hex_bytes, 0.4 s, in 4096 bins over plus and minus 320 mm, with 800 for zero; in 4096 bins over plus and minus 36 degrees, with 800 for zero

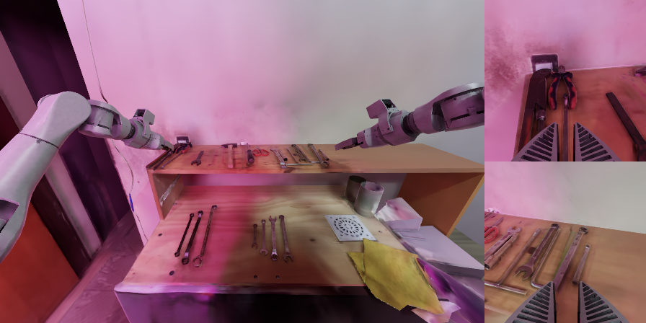R 383 236 650, -21 55 81, 97 1 25, 27. L -326 265 738, 13 54 83, 99 0 -15, 18. Base. Camera 611, 0 41 91, 100 1 0

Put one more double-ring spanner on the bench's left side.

800800800800800800C5879E8108747F680E7FDD88800800800
